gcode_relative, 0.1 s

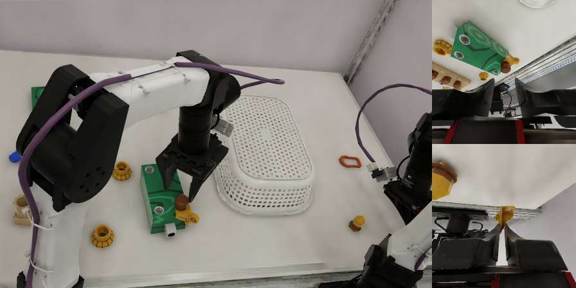R 109 -446 70, -35 -6 -94, 17 -99 0, 12. L 197 72 124, -4 -9 -99, -63 -77 10, 52. Camera -249 190 731, 66 -24 -71, -15 -97 19

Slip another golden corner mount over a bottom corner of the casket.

T1 G91 G1 X0.0 Y0.0 Z0.0 A0.0 B0.0 C0.0 S0.0
T2 G91 G1 X0.0 Y0.0 Z0.0 A0.0 B0.0 C0.0 S51.8
